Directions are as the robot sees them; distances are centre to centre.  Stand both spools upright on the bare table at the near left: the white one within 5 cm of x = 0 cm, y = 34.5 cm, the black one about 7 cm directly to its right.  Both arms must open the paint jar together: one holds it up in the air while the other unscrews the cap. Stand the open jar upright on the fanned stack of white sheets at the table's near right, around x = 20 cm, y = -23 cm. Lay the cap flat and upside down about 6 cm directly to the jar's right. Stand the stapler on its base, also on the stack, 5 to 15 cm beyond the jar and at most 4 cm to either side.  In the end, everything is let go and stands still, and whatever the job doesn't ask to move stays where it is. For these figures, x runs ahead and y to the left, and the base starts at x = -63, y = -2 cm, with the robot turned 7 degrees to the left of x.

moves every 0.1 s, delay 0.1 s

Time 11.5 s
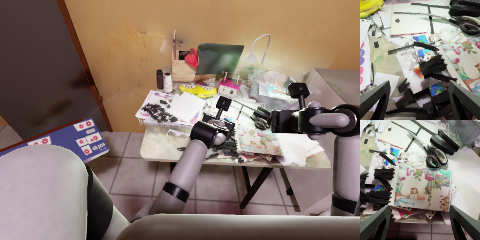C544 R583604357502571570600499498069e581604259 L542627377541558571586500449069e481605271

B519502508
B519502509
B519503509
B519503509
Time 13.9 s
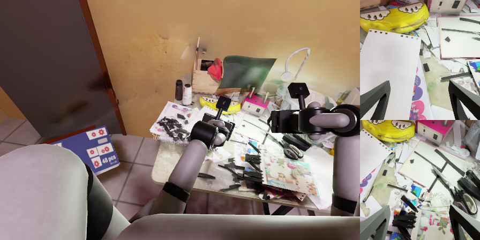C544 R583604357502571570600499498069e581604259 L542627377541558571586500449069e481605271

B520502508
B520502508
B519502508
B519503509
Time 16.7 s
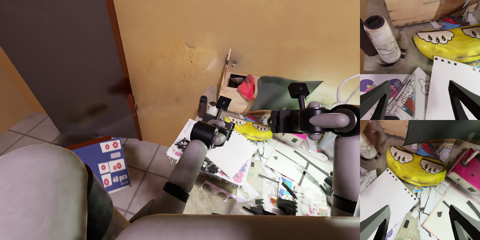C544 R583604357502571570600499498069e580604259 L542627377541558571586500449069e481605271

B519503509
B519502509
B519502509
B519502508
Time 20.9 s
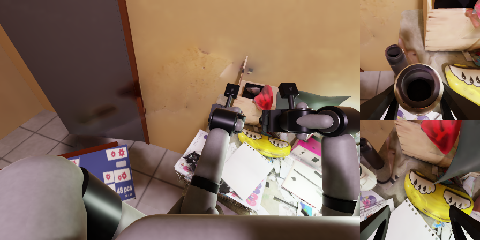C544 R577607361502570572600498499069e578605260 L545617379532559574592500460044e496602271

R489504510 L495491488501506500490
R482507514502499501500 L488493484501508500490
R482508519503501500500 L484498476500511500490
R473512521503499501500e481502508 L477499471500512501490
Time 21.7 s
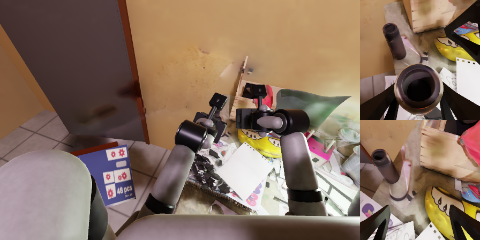C544 R559616375499565576600499502069e568606265 L532616362552558563577500436044e469608262

R474510522504499500500e478500509 L477500470500513500490
R477509521504499500500e475500508 L480499472500512500490
R481506513502499502500 L488500480500508500490
R484506510 L497499491500503500490
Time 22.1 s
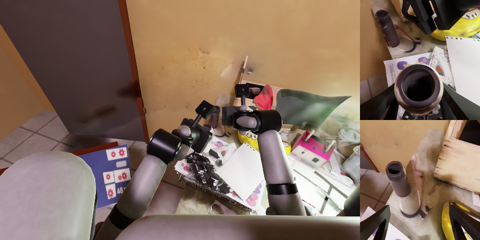C544 R551620383499561579600499502069e562606268 L523617352560559554567501426044e456607257

R486505511501499501500 L501496497
R485505510e482499503 L502495498
R490502509502499500500e480500502 L501495498
R487503507 L501494498
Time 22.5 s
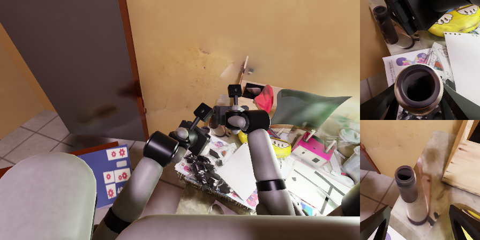C544 R546621388499559581600499503069e557606270 L523617352560559554567501426044e454607256

R490507504 L501494498
R492505504 L501497499e493496502
R492503504501499500500e486499500 Le493496502
R492502505e484499499 L498499501
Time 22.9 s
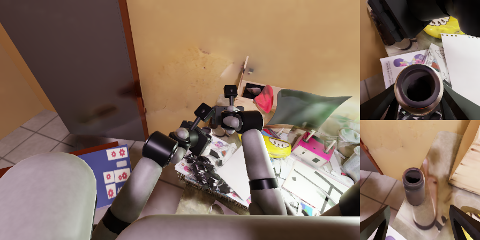C544 R545623389499559581600498503069e553606271 L524616351561558553566499425044e453607256

R490503504 L499499501
R492504501
R496501500
R498500500
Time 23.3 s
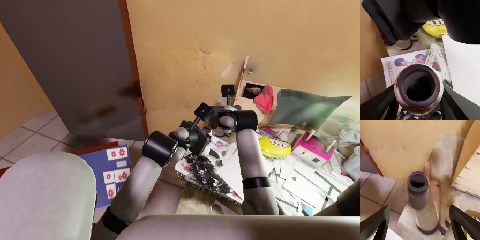C544 R543623390498558581600499503069e550606271 L523616351560558554567500425044e453607256

R498501500
R498500500
R498500500
R498501500
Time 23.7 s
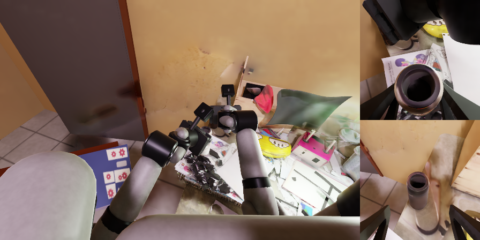C544 R543623390498558581600499503069e550606271 L523616351560558554567500425044e452606256

hold
hold
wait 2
R499510509
R498522519
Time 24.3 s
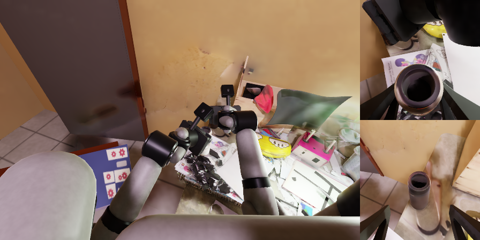C544 R541625391497558581600499504069e550606272 L523616351560558554567500425044e452606256

R500520517
R503512521
R501512528
R501510523e490488518
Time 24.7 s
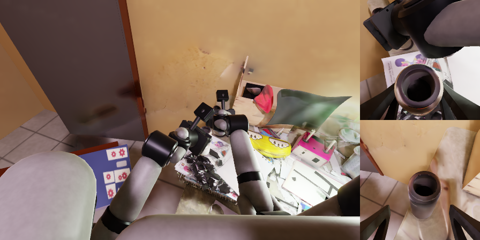C544 R541636399497559581600499505069e548603277 L523616351560558554567500425044e452606256

R501504515e490491512
R500501513
R501500509
R503498506
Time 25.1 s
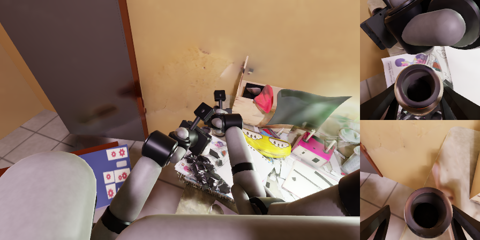C544 R540639404497559581600499505069e546600282 L523616351560558554567500425044e452606256

R503496504501501500460
R504496502501501500460
R504496501501501500460
R504497501500501500462
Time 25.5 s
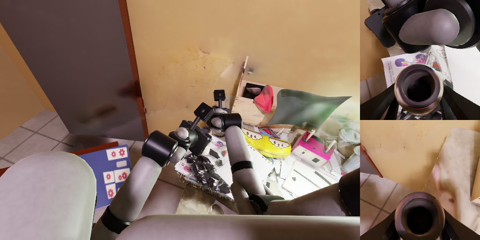C544 R540639404497559581600499505039e546600282 L523616351560558554567500425044e452606256

R504497502500501500462
R503497501500500500462
R502476495
R501456490
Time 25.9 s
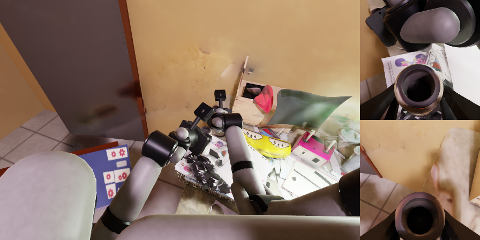C544 R542637403497560580600499504039e546600282 L524616351560558554567500425044e452606256

R500448483
R500456474501498500490
R503476466499495500490
R504489464498491500490
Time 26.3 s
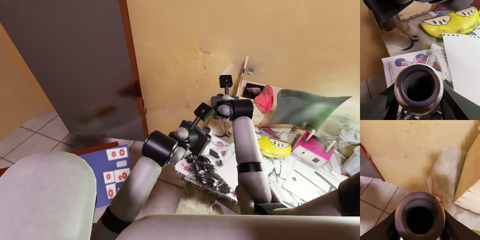C544 R542616396495557582600499507039e549603277 L524616351560558554567500425044e452606256

R501497475498493500490
R501500474499489499490
R499501467499483500490
R505503461499481499490
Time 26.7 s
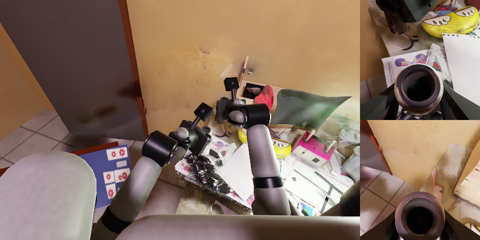C544 R542614385480556580597500524039e560606268 L524616351560558554567500425044e452606256

R506507461498481499490
R507505461499482499490
R504503461499481499490
R502502476499489499490
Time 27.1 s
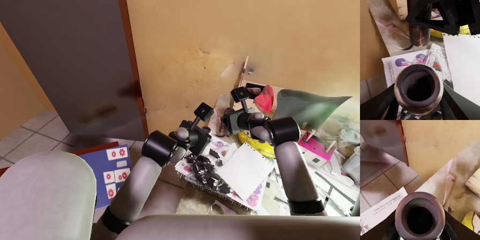C544 R544615369460558572588500548039e575606257 L524616351560558554567500425044e452606256

R502502480499490499490
R500499477500488500490
R503500476500488499490
R500503484499493500490
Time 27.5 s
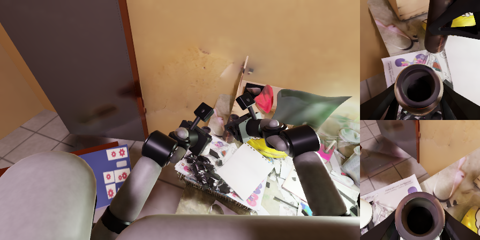C544 R545616362451558565580499560039e584604250 L524616351560558554567500425044e452606256

R500501488500494500490
R499498487500493501490e517490492
R500499487500493500490e519489492
R501500489500495499490
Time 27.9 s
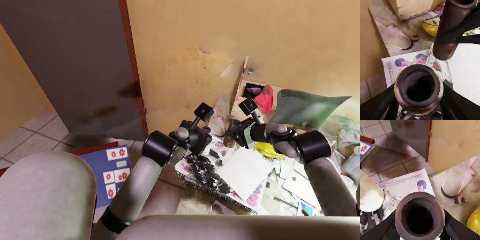C544 R545616357445558560574500568039e590601246 L524616351560558554567500425044e452606256

R501499491500496500490
R501499492500496500490
R501499492500496499490
R500499491500496499490e521483497
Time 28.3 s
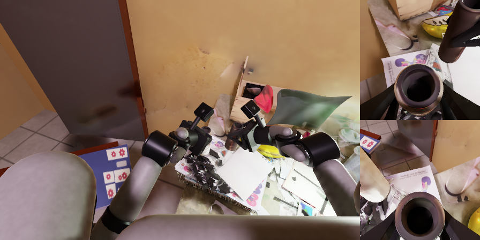C544 R545616354441558557570501571039e595598245 L524616351560558554567500425044e452606256

R502498495
R501499498
hold
R499498499
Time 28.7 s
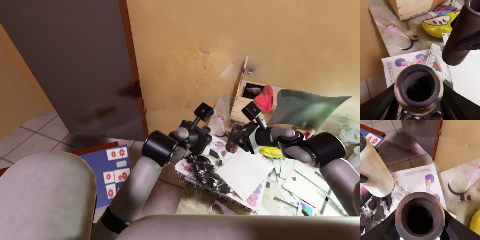C544 R546616353441559556569500573039e599595244 L524616351560558554567500425044e452606256

R499498499
R499498499
hold
hold
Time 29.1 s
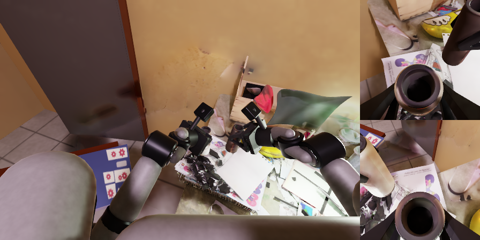C544 R546616353441558556569500573039e599595244 L524616351560558554567500425044e452606256

hold
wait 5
B496500498
B491499495
B486499493
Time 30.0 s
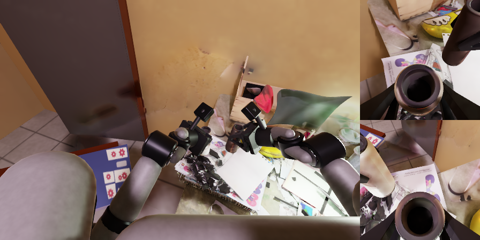C544 R546616353441558556569500573039e599594243 L524616351560558554567500425044e452606256

B483498494
B481498493
B481497493
B481497493
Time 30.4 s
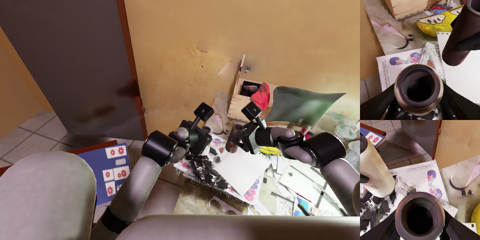C544 R546616353441558556569500573039e599594244 L524616351560558554567500425044e452606257

B481497492
B481497492
B481497492
B480497493
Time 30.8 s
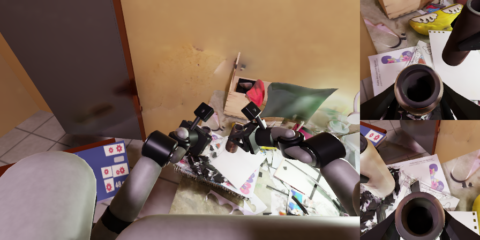C544 R546616353441558556569500573039e599594244 L524616351560558554567500425044e452606256

B480497493
B480497493
B481498493
B481498492
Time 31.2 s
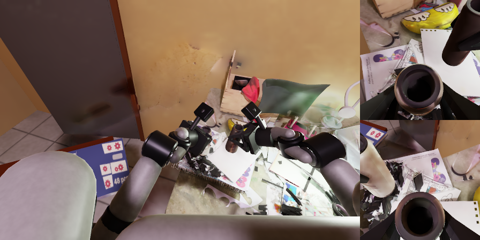C544 R546616353441558556569500573039e599594244 L524616351560558554567500425044e452606257

B481498492
B481497492
B481497493
B481497493
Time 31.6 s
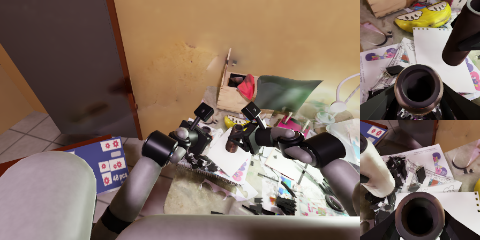C544 R546616353441558556569500573039e599594244 L524616351560558554567500425044e452606256

B481497493
B480497493
B480497492
B480497492
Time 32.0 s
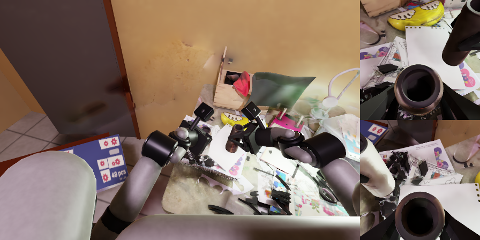C544 R546616353441558556569500573039e599594244 L524616351560558554567500425044e452606257

B481497492
B481497493
B481497493
B481497493
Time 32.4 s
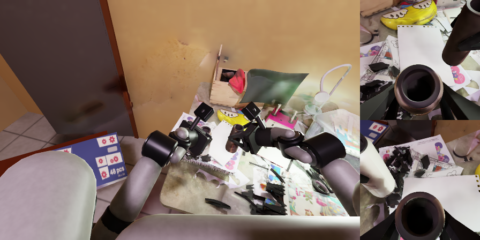C544 R546616353441558556569500573039e599594244 L524616351560558554567500425044e452606256

B481497493
B481497493
B481497492
B481497492
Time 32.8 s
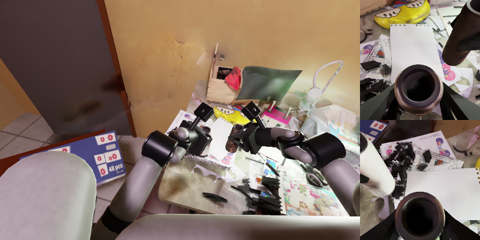C544 R546616353441558556569500573039e599594244 L524616351560558554567500425044e452606256

B480497492
B480497493
B480497493
B481498493
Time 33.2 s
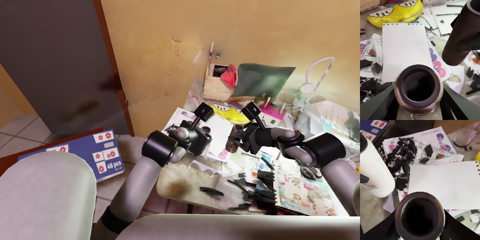C544 R546616353441558556569500573039e599594244 L524616351560558554567500425044e452606257

B481498493
B481497492
B481497492
B481497492
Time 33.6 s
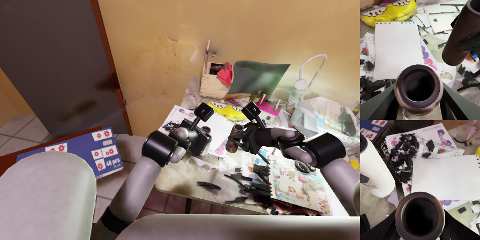C544 R546616353441558556569500573039e599594244 L524616351560558554567500425044e452606256

B481497493
B481497493
B481497493
B481497493
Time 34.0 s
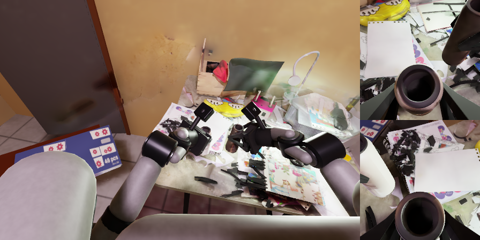C544 R546616353441558556569500573039e599594244 L524616351560558554567500425044e452606256

B480497492
B485498495
B490498497
B495499499
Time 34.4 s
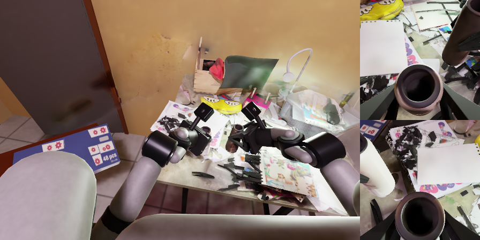C544 R546616353441558556569500573039e599594245 L524616351560558554567500425044e452606257

hold
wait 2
R485502497500499501490 L488501500501503500490
R471505495500498500490 L476503500501505500490
R469504494500497500490 L474504499500505500490
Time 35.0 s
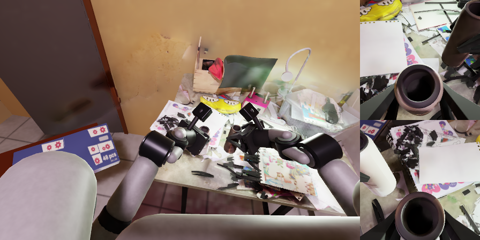C544 R538619350439559554567502574039e599595246 L517617353562558553564502423044e448605255

R473500498501497499490 L479503496499506499490
R470502498 L476503497500506499490
R471502497501498500490 L477502498500505500490
R474504498501499500490e497497513 L480504495499505500490e478488493
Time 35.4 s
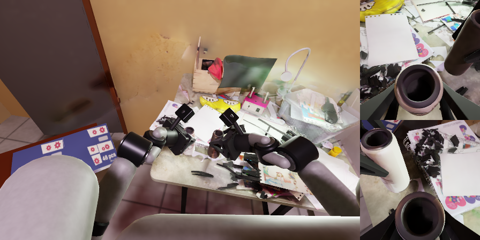C544 R526620348437558552564501577039e598595249 L508619353565558549559501419044e441603252

R471505498501498500490e496497516 L478504496500506499490e477486493
R472503497 L476507498500505500490
R474506500501499499490 L478513497498504500490
R470510499 L479514496499504500490
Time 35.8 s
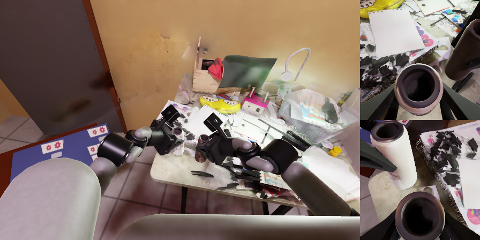C544 R515623346436558551562500578039e595595254 L500621352569557545553501416044e434599249

R474509498500499500490e491500512 L479513498
R477512500e492499511 L483517497498502500490e489491494
R476515500 L484519496e490492494
R477516498 L481519499
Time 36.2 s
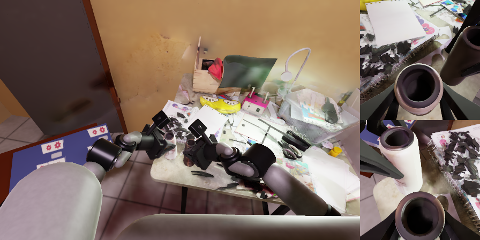C544 R505630345436559550562500579039e591597257 L491627352570557543551501414044e431598247

R487514500 L491517498
R497514503 L499517497
R499514501 L501514498
R498512498 L502512498
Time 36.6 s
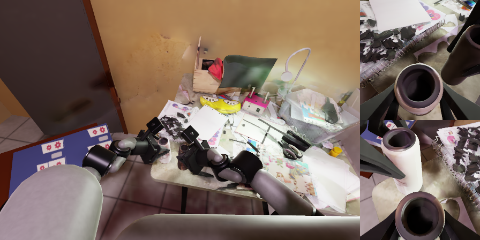C544 R502636345437559551562500578039e588599258 L489634352570558542551501414044e431597246

R497507499e502497503 L501507499
R498505499e502496504 L501505500e497496501
R499502500500499500525 L501503500501500500519e496496501
R500499502501499500525 L500501499500500500519
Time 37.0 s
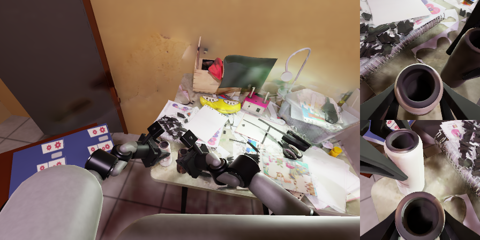C544 R501639345436558550562500579040e588599258 L489637352570557542551501414044e431597246

R500500500500499500522 L499500500500500500517
R500501499500500499505
hold
hold
